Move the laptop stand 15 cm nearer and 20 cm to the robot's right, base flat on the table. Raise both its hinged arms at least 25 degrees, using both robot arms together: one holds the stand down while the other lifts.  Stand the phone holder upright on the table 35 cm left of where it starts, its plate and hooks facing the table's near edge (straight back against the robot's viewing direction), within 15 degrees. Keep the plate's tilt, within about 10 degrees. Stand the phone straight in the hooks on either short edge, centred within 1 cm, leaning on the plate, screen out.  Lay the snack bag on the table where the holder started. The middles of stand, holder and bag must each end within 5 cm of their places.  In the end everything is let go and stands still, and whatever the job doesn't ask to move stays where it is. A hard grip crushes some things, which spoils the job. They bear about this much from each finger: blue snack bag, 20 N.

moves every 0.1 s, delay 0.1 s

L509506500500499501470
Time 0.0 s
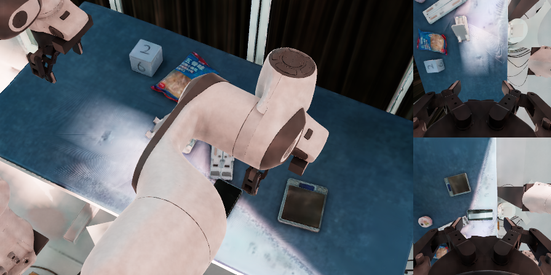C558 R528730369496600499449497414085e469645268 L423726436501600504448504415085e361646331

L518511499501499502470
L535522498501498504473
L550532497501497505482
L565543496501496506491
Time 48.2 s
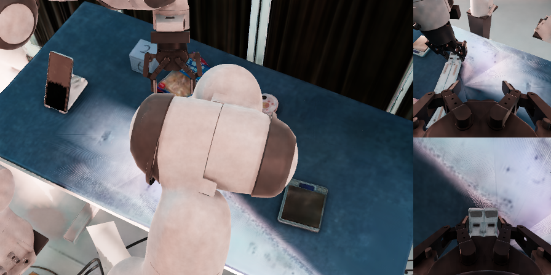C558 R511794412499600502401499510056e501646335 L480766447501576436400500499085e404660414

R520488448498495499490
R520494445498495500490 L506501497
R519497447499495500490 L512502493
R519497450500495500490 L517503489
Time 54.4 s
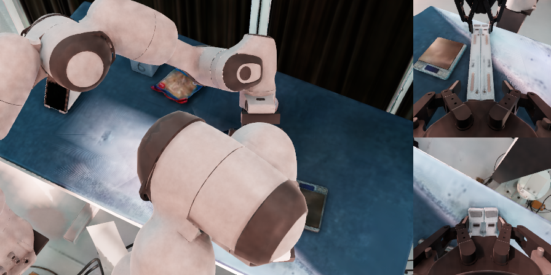C558 R534801357500600500400500497056e503641318 L533795409500575434400498498085e435688414

R498501499 L501508499
R498501499 L501506500502499498500
R498501499 L501505501502499498500
R498501499 L501505501502499498500
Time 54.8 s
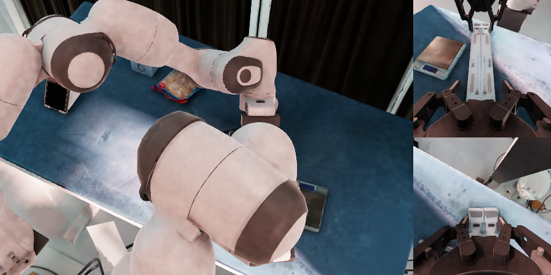C558 R534801357500600500400500497056e503641318 L533797408500575434400498498085e435688414

R498501499 L500504500
R498501499 L499502499
R498501499
R498501499 L498498500
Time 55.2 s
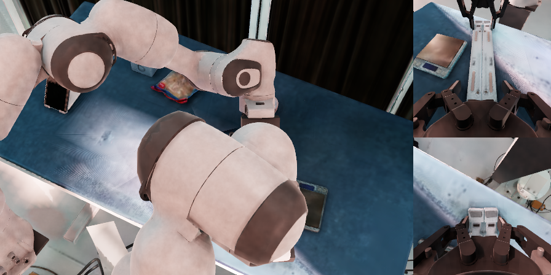C558 R534801357500600500400500497056e503641318 L533798408501576435400499497085e435688414

R498501499 L499497500
R498501499 L499497501
R498501499 L499497501
R498501499 L499498501
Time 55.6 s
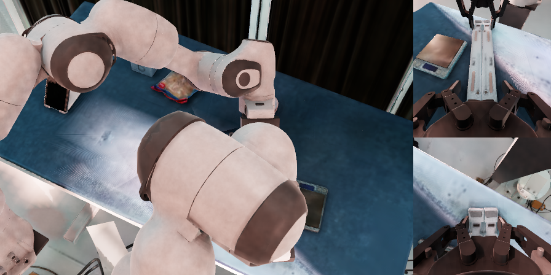C558 R534801357500600500400500497056e503641318 L533798408502576436400500497085e435688414

R498501499 L499499500
R498501499
R498501499
R498501499
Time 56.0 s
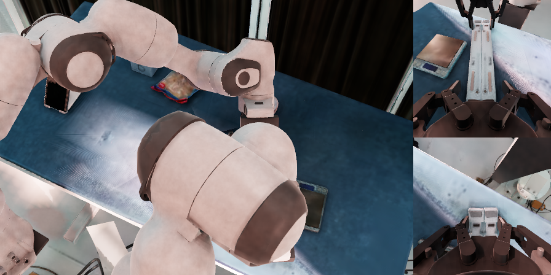C558 R534801357500600500400500497056e503641318 L533798409502577436400500498085e435687414

R498501499 L500500499500500500460
R498501499 L500500500500500500460
R498501499 L500499500500500500460
R498501499 L500499500500500500460
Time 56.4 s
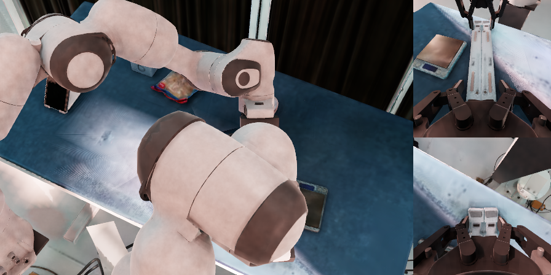C558 R534801357500600500400500497056e503641318 L533798408502576436400500498068e435687414

R498501499 L500500500500500500460
R498501499 L500500500500500500460
R498501499 L500500500500500500460
R498501499 L500500500500500500460
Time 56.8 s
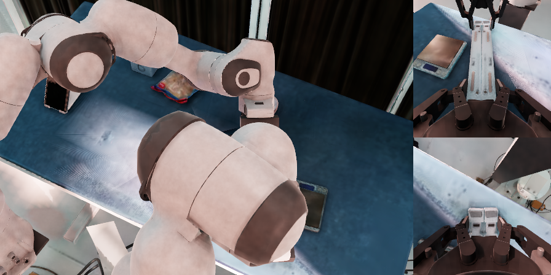C558 R534801357500600500400500497056e503641318 L533798409502577436400500497056e435687414

R498501499
R498501499
R498501499
R498501499
R498501499 L500497500502500500490
R498501499 L500493499504500500490
R498501499 L500486499508500501490
R498501499 L500479498512500501490
R498501499 L499471496517500501490
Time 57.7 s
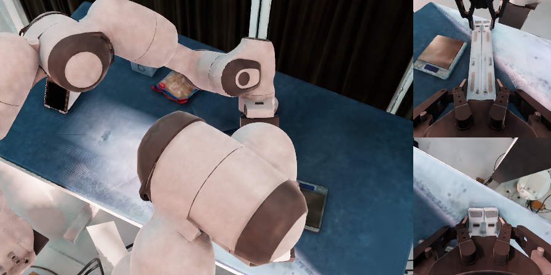C558 R534801357500600500400500497056e503641318 L533796408502578438400501498056e435685412

R498501499 L499464494521500502490
R498501499 L498461491523499502490
R498501499 L498460489524499502490
R498501499 L497460487524498502490
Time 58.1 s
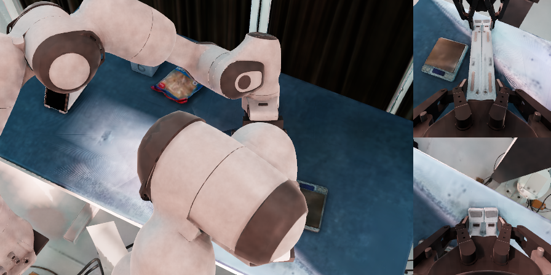C558 R534801357500600500400500498056e503641318 L534787407502588452400501499056e433674405

R498501499 L497462485524498502490
R498501499 L497466485522498502490
R498501499 L497471485520498501490
R498501499 L497478488516498501490
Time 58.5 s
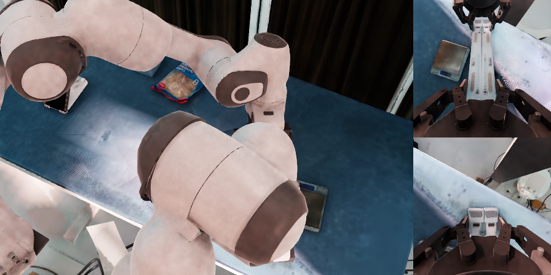C558 R534801357500600500400500498056e503641318 L534776403501596472400501499056e430662394

R498501499 L497485490514498501490
R498501499 L497492495509498501490
R498501499 L497498498506498501490
R498501499 L497501500504498501490
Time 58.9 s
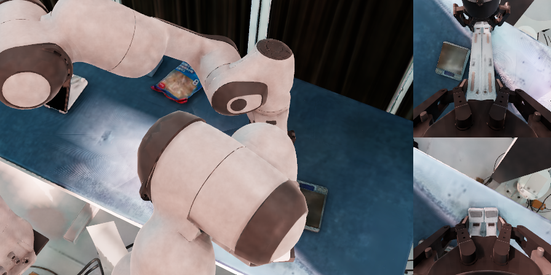C558 R534801357500600500400500498056e503641318 L534770400501598483400501499056e428657388

R498501499 L497503502504498502490
R498501499 L497503502503498502490
R498501499 L497503502503498502490
R498501499 L497503502503498502490
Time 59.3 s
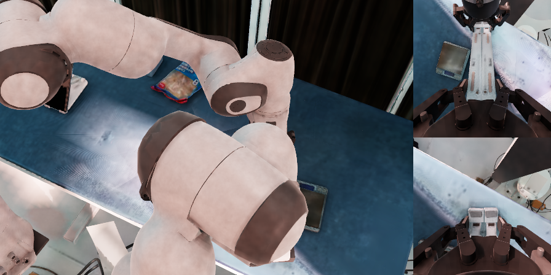C558 R534801357500600500400500498056e503641318 L534770400501599484400501499056e427657387

R498501499 L498502501
R498501499 L498502501
R498501499 L498502501
R498501499 L498501501
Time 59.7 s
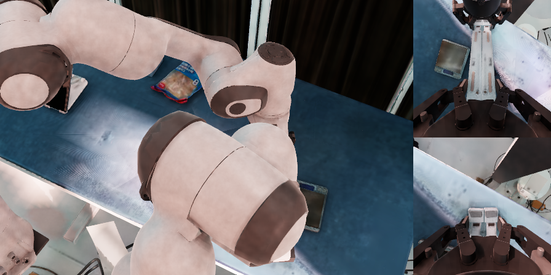C558 R534801357500600500400500497056e503641318 L534771400500599486400500497056e427657387

R498501499 L499501501
R498501499
R498501499
R498501499
R498501499
R498501499 L499501501500501500529
R498501499 L499501501500501500529
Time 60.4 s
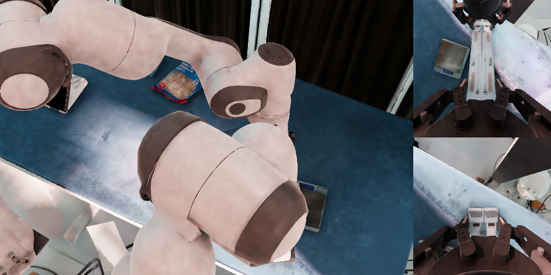C558 R534801357500600500400500497056e503641318 L533771400500599486400500497056e427657387

R498501499 L499501501500501500529
R498501499 L501499500499501499522
R498501499 L505496499499501499513
R498501499 L506495498499501498505
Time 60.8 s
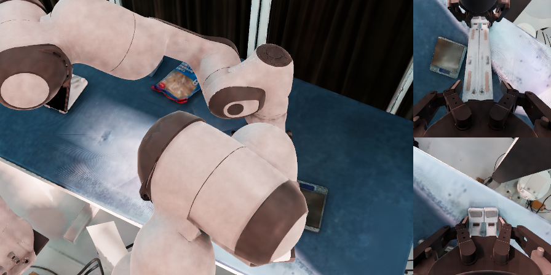C558 R534801357500600500400500497056e503641318 L532772401499599487400498497082e427657387

R498501499 L506495497
R498501499 L506496497
R498501499 L505497497
R498501499 L504499498
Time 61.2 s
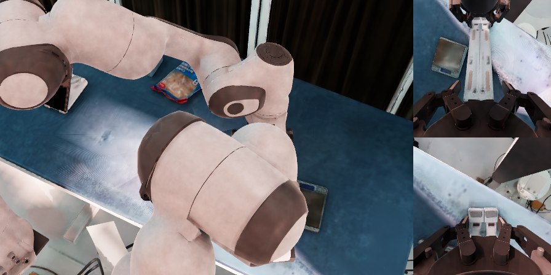C558 R534801357500600500400500497056e503641318 L532771400499599487400499497084e427657387

R498501499 L503500499
R498501499 L502501499
R498501499 L502501499
R498499499500500500529 L502493505
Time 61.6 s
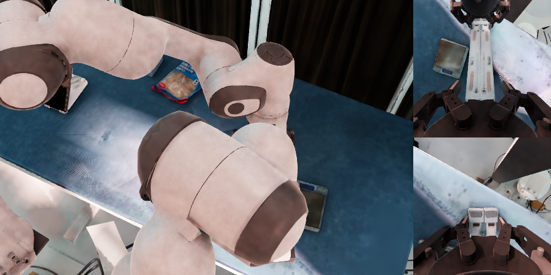C558 R534801357500600500400500497056e503641318 L533770400500599487400500498084e427657387

R498497498500500500529 L501486511
R498497498500500500529 L500475525
R499496498500500500522 L497467535
R499496499500500500513 L494470553
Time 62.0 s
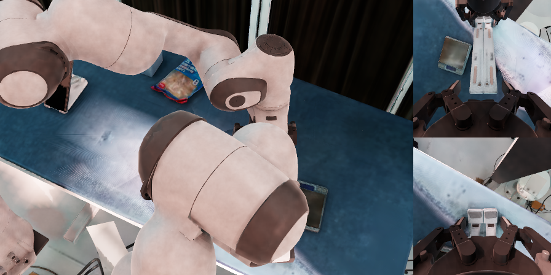C558 R534802357500600500400500497076e504641318 L534767405502599487400502498084e426657388

R500495499 L492477566
R500485499 L488490575501505502469
R500476498 L485501579503510502469
R504458497 L481511578506517501472
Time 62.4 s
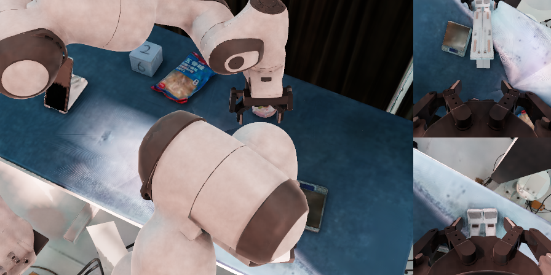C558 R534802356499600499400499498085e502640317 L532759425504599488400504500077e424657393

R508442497 L478517577508522501481
R520428498 L476519578510525500490
R530419499502499498500 L477519579512527499500
R536420498502499498500 L478518580512527498500
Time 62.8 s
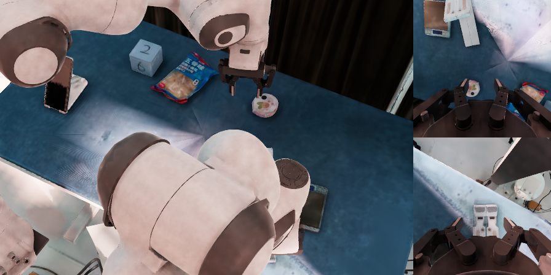C558 R537789357498600498400498497085e491638307 L525762448504600493402505521053e422660400

R537425496 L478518580512527497500
R531440493 L478518581512527497500
R525453492 L478518581513527497500
R515471491 L478519581513527498500
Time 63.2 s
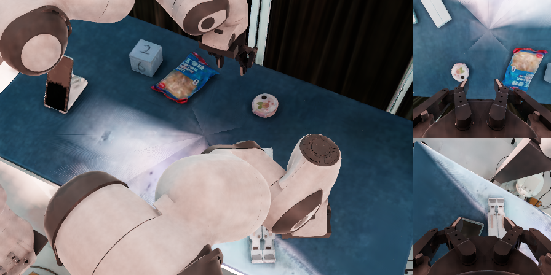C558 R548770358500600501400500498085e479637294 L517766472509600503412506547053e419663407

R507484492 L478519581513528498500
R503491492 L482523573511524498500
R501493491 L485526565509519499500
R501493492 L492529549506513500500
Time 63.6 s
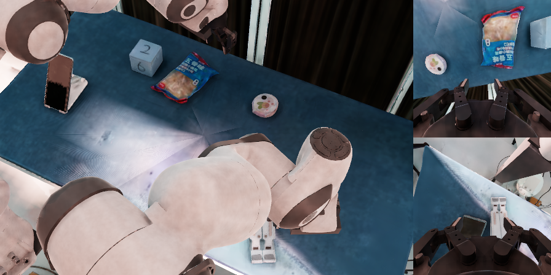C558 R550766358500600501400500498085e477638292 L509771495514598511427503569053e416668415

R501493492 L498529536504508500500
R502493493 L503521521503505501500
R501494495 L506514512502503501500
R500496497 L506507507502502501500
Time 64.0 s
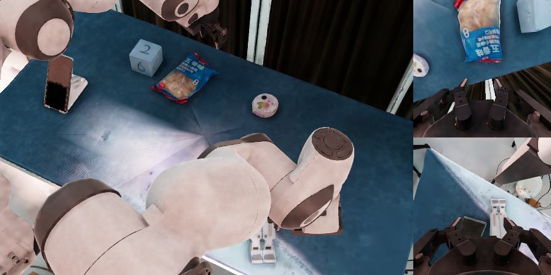C558 R550765357499600500400499497085e476638292 L506778505516598512433502574053e416674421

L505503505
L503502504
R499502500 L503503503
R499503500 L502504502
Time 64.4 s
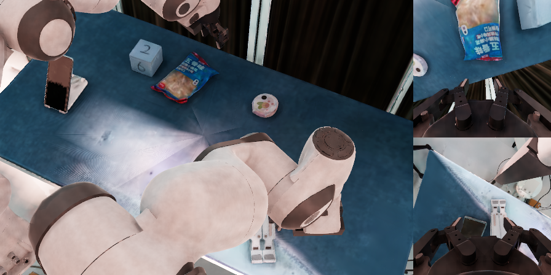C558 R551763356500600500400500497085e475638291 L507778506517598513434502575053e416675421

R499503500 L502504502
R499503500 L501503501
R499502500
hold
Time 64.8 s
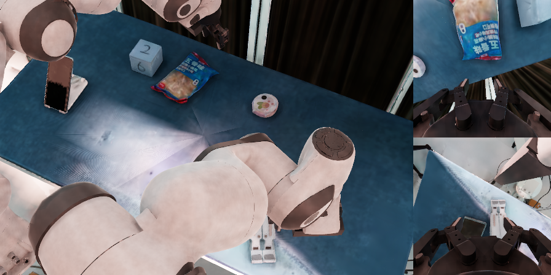C558 R550764356500600500400500497085e475638291 L507779507516598513435500576053e417676422

hold
hold
hold
L498499499
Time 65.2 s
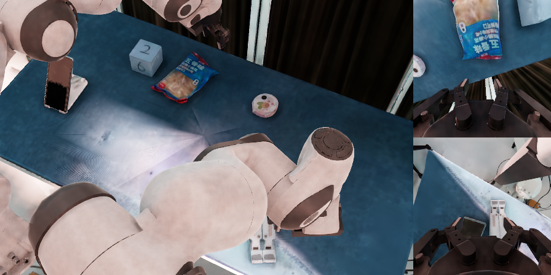C558 R550764356500600499400500496085e475638291 L508779507516598514435500576053e417677422

L498499499
L498500499
L498500499
L498500499
